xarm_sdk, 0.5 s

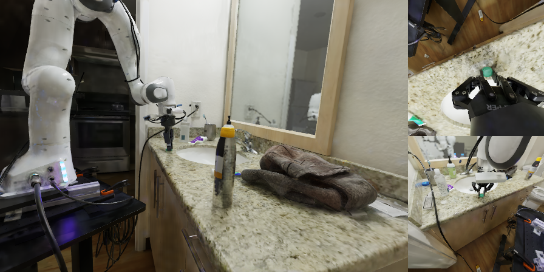R 471 -96 14, 5 -7 -100, 82 57 0, 32. Camera -241 -822 242, 80 58 -15, 59 -80 5
arm.set_servo_cartesian([471.5, -95.5, 14.2, -179.9, 5.0, 124.8])
arm.set_gripper_position(304)

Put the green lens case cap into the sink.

arm.set_servo_cartesian([498.4, -116.1, 90.4, -181.0, 3.3, 124.8])
arm.set_gripper_position(42)
